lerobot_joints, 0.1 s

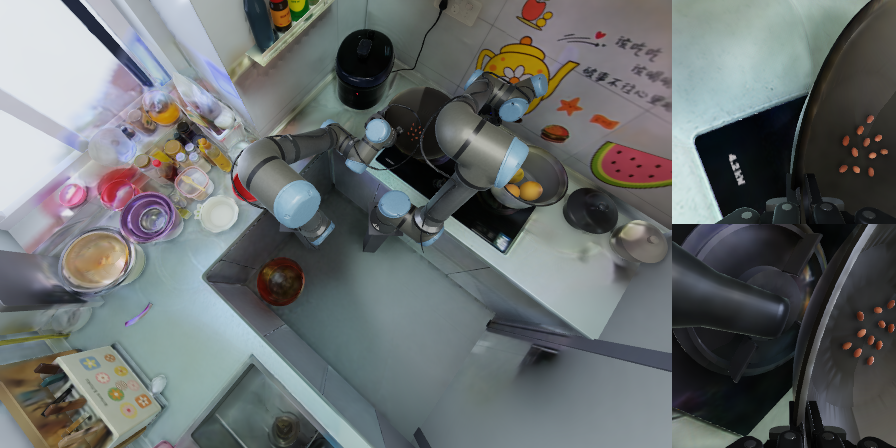R joints -126 -105 -99 -77 125 130, 434 -497 163, 17 57 -80, -24 81 53, 6. L joints -131 -85 -132 -21 92 -75, 304 -210 168, 46 -32 -83, 44 -73 52, 7. Camera -344 -14 1161, 25 3 -97, 4 -100 -2
{"right_j1.pos": -125.5, "right_j2.pos": -105.2, "right_j3.pos": -99.4, "right_j4.pos": -77.0, "right_j5.pos": 125.1, "right_j6.pos": 130.1, "right_grip.pos": 7, "left_j1.pos": -130.6, "left_j2.pos": -84.8, "left_j3.pos": -132.1, "left_j4.pos": -20.6, "left_j5.pos": 92.0, "left_j6.pos": -74.8, "left_grip.pos": 7}

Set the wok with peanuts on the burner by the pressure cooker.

{"right_j1.pos": -126.4, "right_j2.pos": -107.2, "right_j3.pos": -96.4, "right_j4.pos": -78.9, "right_j5.pos": 124.8, "right_j6.pos": 128.5, "right_grip.pos": 0, "left_j1.pos": -132.3, "left_j2.pos": -87.0, "left_j3.pos": -129.9, "left_j4.pos": -20.1, "left_j5.pos": 93.0, "left_j6.pos": -76.7, "left_grip.pos": 0}
